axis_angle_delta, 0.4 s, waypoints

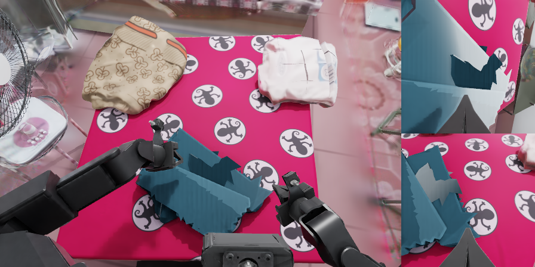R 279 -145 161, 68 38 -63, 51 -86 4, 0. L 367 119 128, 20 -59 -78, -3 -80 59, 0. Camera 85 44 849, 46 2 -89, 3 -100 -1

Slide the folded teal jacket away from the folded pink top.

right position: 5.3 -3.3 1.4; rotation: 0.14 -0.27 -0.95 7.4
left position: -2.5 -0.4 -3.3; rotation: 0.35 -0.45 0.82 4.3
